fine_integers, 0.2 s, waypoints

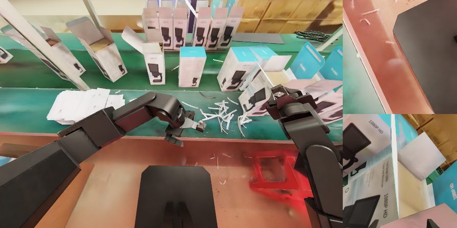R 494 -370 290, 95 -25 -20, 0 -61 79, 34. L 374 -29 164, -21 -42 -88, -90 44 0, 99. Base. Camera 218 25 600, 50 2 -86, 1 -100 -1
49444,-36972,28985,18854,6597,13505,3404,37367,-2939,16366,14254,-22949,3571,9929,0,0,0

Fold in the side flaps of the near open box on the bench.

52138,-36847,28465,18664,6886,13560,3496,37339,-2944,16363,14243,-22943,3581,9929,-24,18,0
